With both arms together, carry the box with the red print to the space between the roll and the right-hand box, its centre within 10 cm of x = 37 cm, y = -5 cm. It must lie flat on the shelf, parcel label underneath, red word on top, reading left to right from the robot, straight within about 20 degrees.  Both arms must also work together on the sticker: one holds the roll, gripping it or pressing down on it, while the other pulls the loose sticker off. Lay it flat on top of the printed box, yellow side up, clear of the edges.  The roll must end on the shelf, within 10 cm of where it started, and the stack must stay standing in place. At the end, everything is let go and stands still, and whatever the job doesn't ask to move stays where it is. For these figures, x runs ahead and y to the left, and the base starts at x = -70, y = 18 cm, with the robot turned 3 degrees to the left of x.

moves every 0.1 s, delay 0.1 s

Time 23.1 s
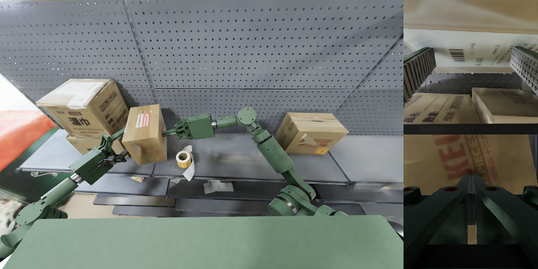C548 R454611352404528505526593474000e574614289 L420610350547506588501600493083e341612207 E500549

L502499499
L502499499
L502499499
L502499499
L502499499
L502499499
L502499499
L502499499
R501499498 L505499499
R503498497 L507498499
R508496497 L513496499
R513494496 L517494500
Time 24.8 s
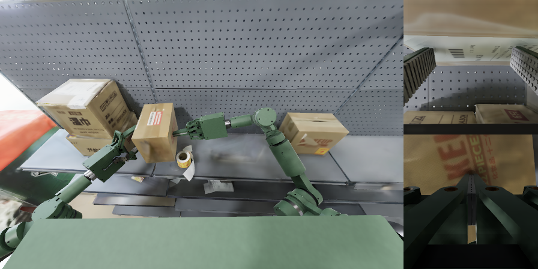C548 R466608350404528504526593474000e581619287 L433607351546507588501600492083e333609227 E500549

R531498493 L536496502501501501500
R532498492499501500500 L537496502501503501500
R532499491499503500500 L539497502501505500500
R532500490500506501500 L539498502501509501500
R533501489500508501500 L541499502500512500500
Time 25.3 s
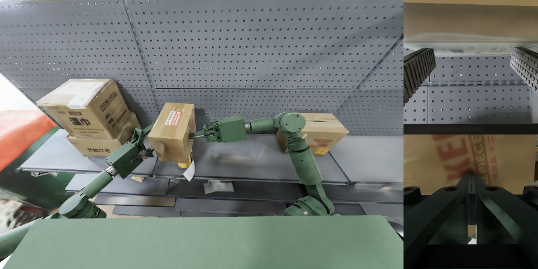C548 R486608345404528507525593472000e592626281 L453607353551507586499600493083e344620245 E500549

R533501488500508500500 L541499502501513500500e510502525
R533501489500508500500 L542499502501513501500
R533501489500508500500 L543499502501513501500
R532501489500508500500 L543499501501513500500
R532501489500508500500 L543500501501513500500e517500528
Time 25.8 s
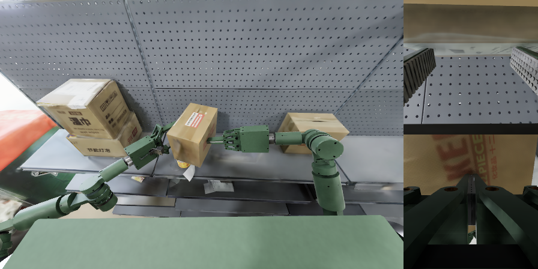C548 R505609339407528523520593469000e601634266 L475607355570507571497600493083e347618261 E500549

R532501489500508500500 L544500501501514500500e518498529
R531501490500508501500 L544499501501513500500
R532501490500508501500 L545499500501513501500
R531502491500508500500 L544500500501513501500
R531502492500508500500 L544501500502513500500
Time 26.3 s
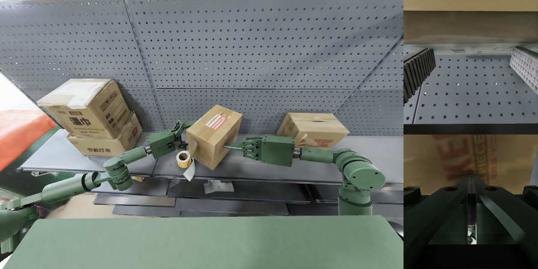C548 R523610334411528537515593466000e608639250 L497608357585507551496600493083e356614278 E500549

R529506492500507500500 L542506499501511500500
R527510494500506500500 L539509499501510500500
R526514495500505500500 L536513498501509500500
R525518496500505500500 L534518498501507500500
R523522497500504500500 L532521497501506500500
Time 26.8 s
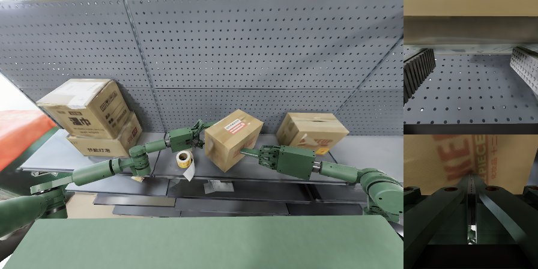C548 R539616331417528548511593464000e612640234 L518614359594507535495600494083e370613290 E500549

R522523497500503501500 L530522497502506500500
R516520498 L522520497501505500500
R509518499500502500500 L514517497
R504512500 L508512497
R500507500 L503507496e508510492
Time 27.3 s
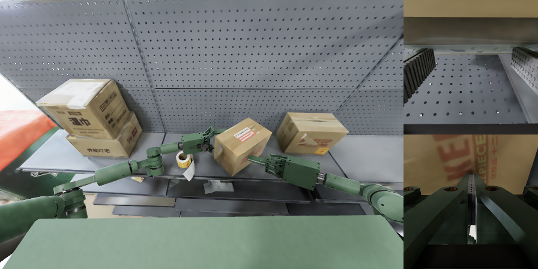C548 R547627330419528552509593464000e612639220 L529625359596507529494600495083e383617290 E500549

R500502500 L502503496e506507493
L502501496
L502501496
L502501496
L502501496
L502501497
L502501496
L502500496
L502500496
L502501496
L502501496
L502500496
L502500496
R502498498 L499498500500502500500
R504497496 L496496503500504500500
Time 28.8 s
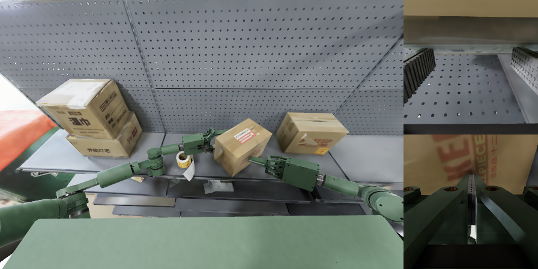C548 R548628330419528552509593464000e613639219 L529626359596506528495600495083e384619289 E500549

R511493495498502499500 L488490508
R519490495495503498500 L480485512
R529484506488501495500 L472479502501492499500e473506485
R537479516482499493500 L466474491502484499500e464515470
R540475525483499491500 L469480482502484499500
